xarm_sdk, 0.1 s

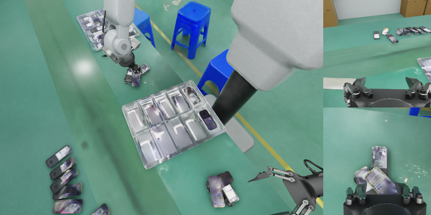R 338 -408 72, -23 -31 -92, -32 92 -23, 64. L 297 332 237, 78 -22 -59, -26 -96 1, 89. Camera 522 177 755, -25 -40 -88, -85 52 0
right.set_servo_cartesian([337.9, -407.6, 72.0, -166.2, -18.0, -165.1])
right.set_gripper_position(609)
left.set_servo_cartesian([296.9, 332.3, 237.3, 178.8, -54.2, -14.2])
left.set_gripper_position(850)

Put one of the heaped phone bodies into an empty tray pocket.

right.set_servo_cartesian([337.5, -397.0, 65.2, -165.1, -18.9, -151.6])
right.set_gripper_position(602)
